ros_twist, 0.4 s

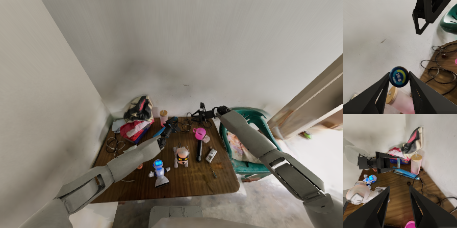R 669 -112 283, 10 91 -40, 97 -18 -17, 45. L 674 21 255, 85 -51 13, -24 -60 -76, 44. Base. Camera 158 58 865, 69 -1 -73, 0 -100 1

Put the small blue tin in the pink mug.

right_twist: {linear: {x: 0.026, y: 0.123, z: -0.002}, angular: {x: 0.13, y: 0.01, z: 0.08}}
right_gripper: {position: 0.046}
left_twist: {linear: {x: 0.001, y: -0.003, z: 0.013}, angular: {x: 0.02, y: -0.10, z: -0.04}}
left_gripper: {position: 0.032}
cmd_vel: {linear: {x: 0.000, y: 0.000}, angular: {z: 0.000}}
